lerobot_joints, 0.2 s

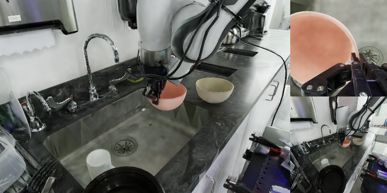R joints 9 2 9 -138 -23 143 26, 491 125 238, 14 -20 -97, -14 97 -22, 4. Camera 143 570 566, 58 -65 -49, -76 -65 -3
{"j1.pos": 9.3, "j2.pos": 2.5, "j3.pos": 9.0, "j4.pos": -138.3, "j5.pos": -23.2, "j6.pos": 143.2, "j7.pos": 26.4, "grip.pos": 5}

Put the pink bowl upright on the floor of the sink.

{"j1.pos": 9.2, "j2.pos": 8.6, "j3.pos": 8.2, "j4.pos": -137.2, "j5.pos": -27.4, "j6.pos": 147.8, "j7.pos": 33.6, "grip.pos": 1}
